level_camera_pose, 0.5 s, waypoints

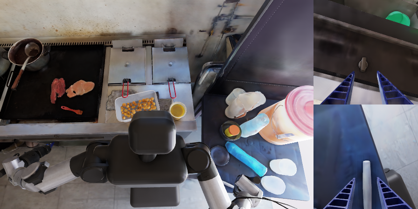R 529 1233 -133, 24 97 -11, -41 0 -91, 43. L -730 1151 141, 6 85 53, -95 21 -24, 45. Camera 1279, 0 94 35, 100 0 0
R632808217524597489459500409043 L318788285506585553405521476045

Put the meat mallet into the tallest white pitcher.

R632815217524597489459500409036 L318788285505584553405521476045
